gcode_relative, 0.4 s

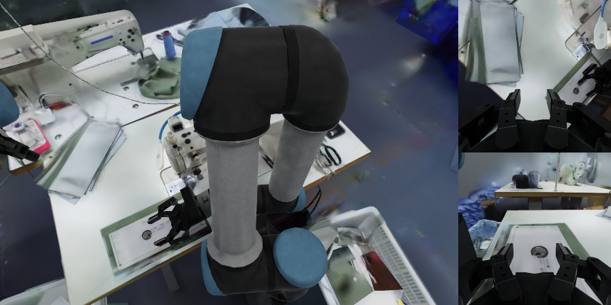R 266 74 29, 7 97 -25, 100 -6 2, 60. L 482 255 291, 2 -30 -95, -69 -70 20, 38. Camera -28 -13 810, 47 -25 -85, -47 -88 0

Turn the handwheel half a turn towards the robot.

T1 G91 G1 X-1.7 Y-72.2 Z14.0 A2.3 B-0.8 C-1.3 S85.0
T2 G91 G1 X0.0 Y0.0 Z0.0 A0.0 B0.0 C0.0 S37.8
